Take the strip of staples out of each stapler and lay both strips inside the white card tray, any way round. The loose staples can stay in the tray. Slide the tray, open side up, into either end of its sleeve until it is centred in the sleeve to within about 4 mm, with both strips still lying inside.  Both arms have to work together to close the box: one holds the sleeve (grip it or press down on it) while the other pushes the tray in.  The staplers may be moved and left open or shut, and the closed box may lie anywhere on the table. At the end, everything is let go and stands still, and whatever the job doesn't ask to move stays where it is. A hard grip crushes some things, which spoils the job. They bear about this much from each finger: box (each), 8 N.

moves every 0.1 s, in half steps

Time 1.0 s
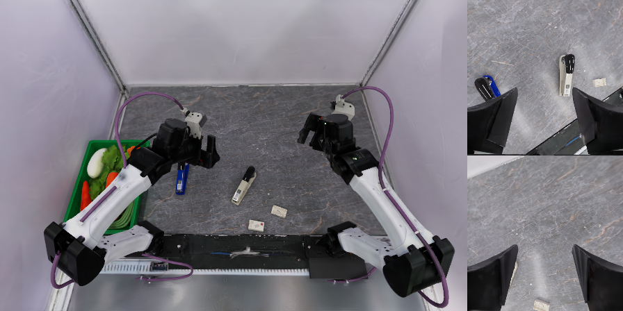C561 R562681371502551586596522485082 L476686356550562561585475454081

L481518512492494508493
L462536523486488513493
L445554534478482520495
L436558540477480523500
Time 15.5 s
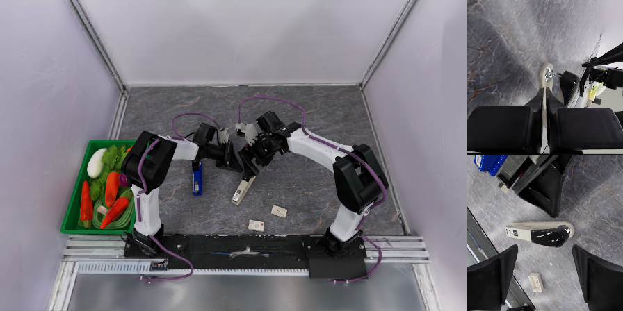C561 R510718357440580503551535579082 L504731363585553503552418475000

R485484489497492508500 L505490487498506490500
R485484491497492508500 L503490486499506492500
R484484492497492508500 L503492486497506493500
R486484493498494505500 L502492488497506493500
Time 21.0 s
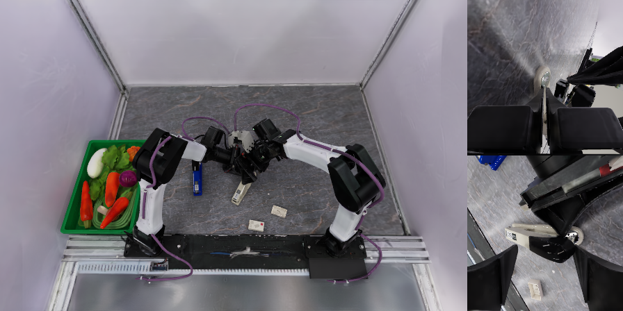C561 R507723353438579501546535581082 L510735359587548491545414477000

R459394448525502492500 L494518500503498507500
R450392434527500491500 L494518500503498507500
R444406424526502489500 L494518500503498507500
R444424419523504488500 L494518500503498507500
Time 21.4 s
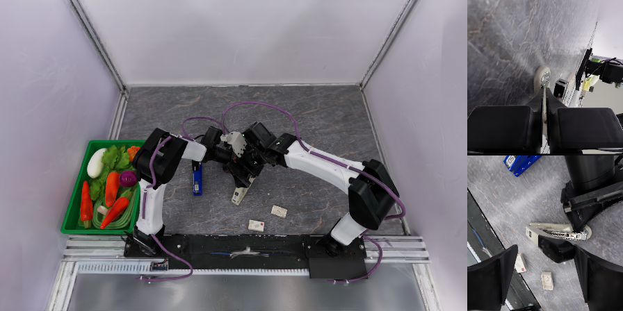C561 R500707344442581512544518588082 L510735359587548491545414477000

R461452438517508489500 L494518500503498507500
R469462442511510491500 L494518500503498507500
R470466443508514492500 L494518500503498507500
R473466451507512495500 L494518500503498507500
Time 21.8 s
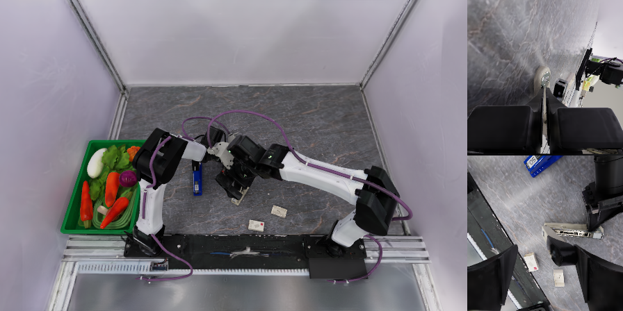C561 R494704334446583517544511589082 L510735359587548491545414477000

R465468439504510498500 L494518500503498507500
R462472436503512501500 L494518500503498507500
R467474449503512501500 L494518500503498507500
R462482440503510503500 L494518500503498507500
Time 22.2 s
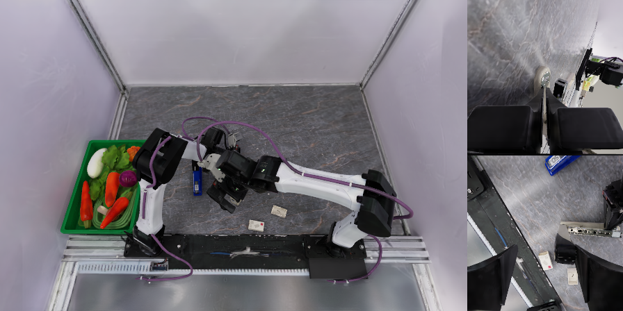C561 R490702324448584517544509589082 L510735359587548491545414477000

R457490440503512503500 L494518500503498507500
R460494452503512503500 L494518500503498507500
R454506448502510504500 L494518500503498507500
R450520449502512504500 L494518500503498507500
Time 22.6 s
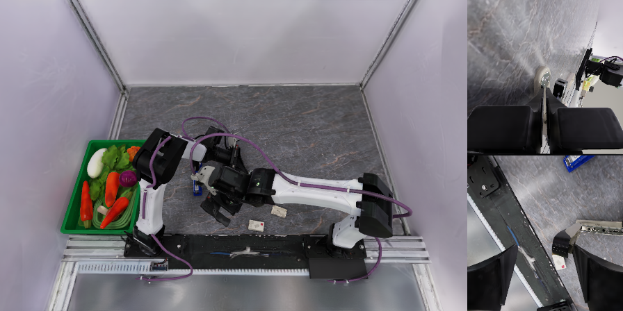C561 R486703314448584516544510589082 L510735359587548491545414477000

R454520459504512505500 L494518500503498507500
R453534455504512505500 L494518500503498507500
R454544459505512507500 L494518500503498507500
R462542471504512505500 L494518500503498507500
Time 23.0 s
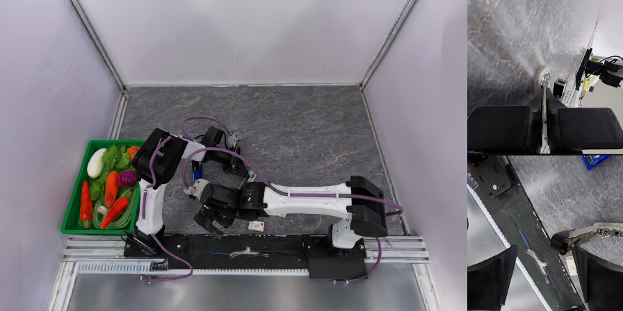C561 R481709306448584516544510589082 L510735359587548491545414477000

R462556471504512505500 L494518500503498507500
R463564474506512504500 L494518500503498507500
R468556481507512506500 L494518500503498507500
R471560482507512506500 L494518500503498507500
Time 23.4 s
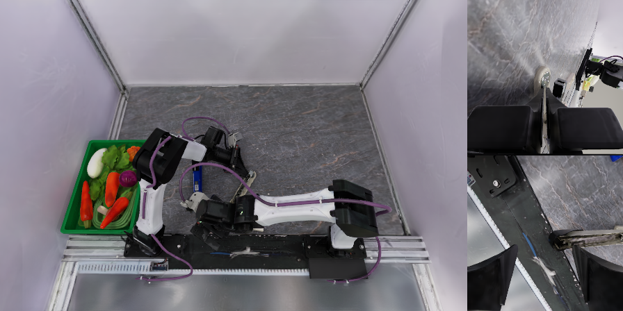C561 R478718300449585515544511589082 L510735359587548491545414477000

R470560486507512506500 L494518500503498507500
R481522512510512509492 L494518500503498507500
R494486531512510508492 L494518500503498507500
R513466562515512511487 L494518500503498507500
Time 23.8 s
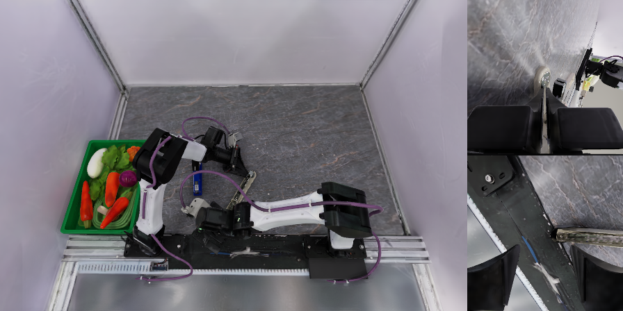C561 R478724299450585515545510589074 L510735359587548491545414477000

R523460581516510513492 L494518500503498507500
R538464599518510512494 L494518500503498507500
R525470579515506511500 L494518500503498507500
R521476569515502509492 L494518500503498507500
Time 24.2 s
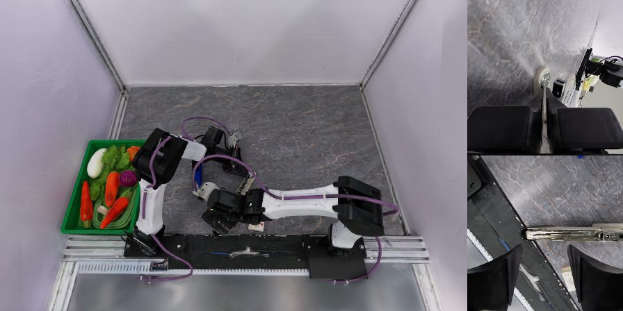C561 R485721312449583522550507586066 L510735359587548491545414477000

R522480569515500509492 L494518500503498507500
R531480578515500511494 L494518500503498507500
R523478571515500511500 L494518500503498507500
R521474569515500511485 L494518500503498507500
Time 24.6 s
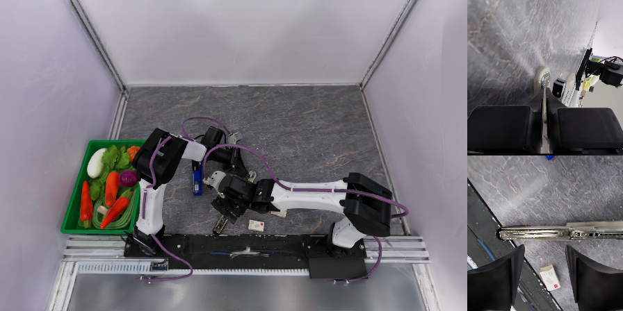C561 R491721322448582526551505586058 L510735359587548491545414477000

R518474568515496511485 L494518500503498507500
R530478581515498511489 L494518500503498507500
R523478571515500509500 L494518500503498507500
R522476569515498511492 L494518500503498507500
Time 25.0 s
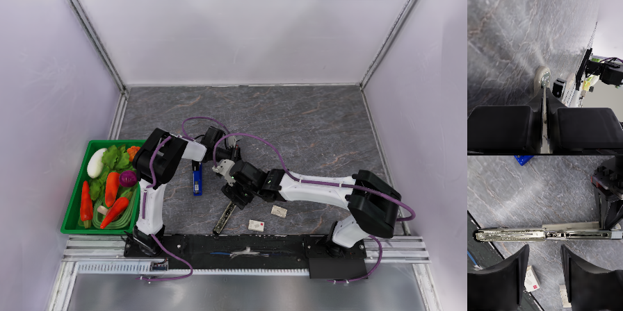C561 R497721333447580529552503586045 L510735359587548491545414477000

R520476568515496511493 L494518500503498507500
R529478579515498511494 L494518500503498507500
R523478571515500509500 L494518500503498507500
R520476568515498509492 L494518500503498507500
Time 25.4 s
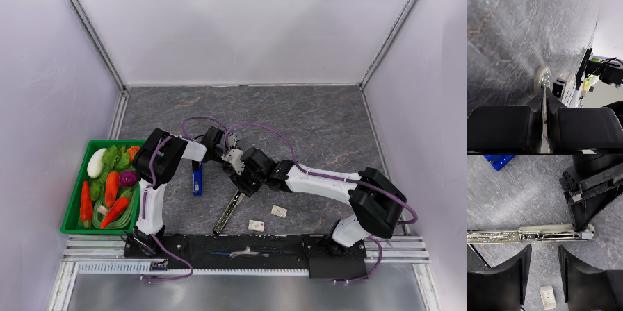C561 R503720343446578531552502585038 L510735359587548491545414477000

R517478560515496509492 L494518500503498507500
R519480561515496509494 L494518500503498507500
R519480561514498507500 L494518500503498507500
R512482549513496505500 L494518500503498507500
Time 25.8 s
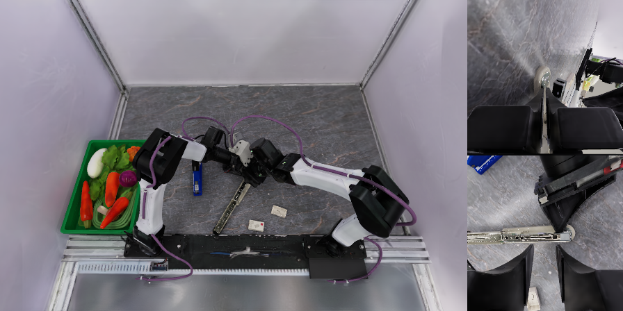C561 R508720351444576533552501585032 L510735359587548491545414477000

R500484530511496506500 L494518500503498507500
R496488528511496506492 L494518500503498507500
R496494526509498507492 L494518500503498507500
R498500527509500505495 L494518500503498507500
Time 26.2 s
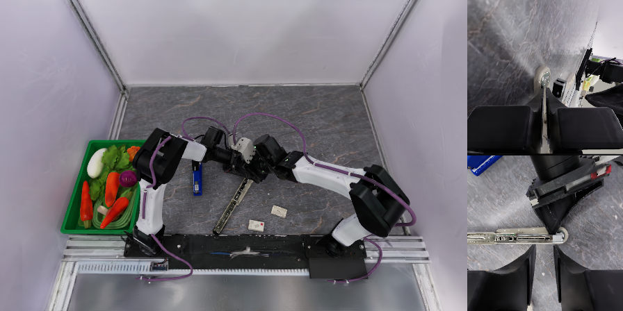C561 R508719353442575534550500586025 L510735359587548491545414477000

R503504527508502503500 L494518500503498507500
R500506526508500503500 L494518500503498507500
R500510526507500501500 L494518500503498507500
R501512523 L494518500503498507500
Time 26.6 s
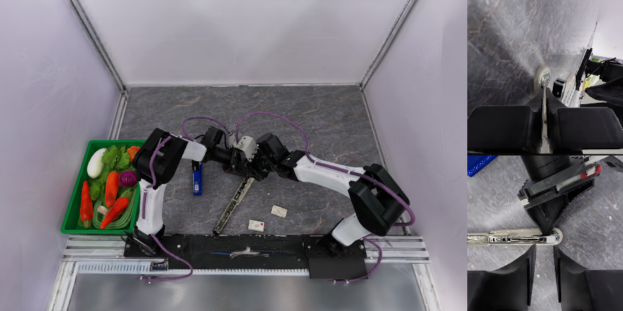C561 R510720356442573535550499586024 L510735359587548491545414477000

R499510518 L494518500503498507500
R495504515 L494518500503498507500
R495502513 L494518500503498507500
R495502513 L494518500503498507500
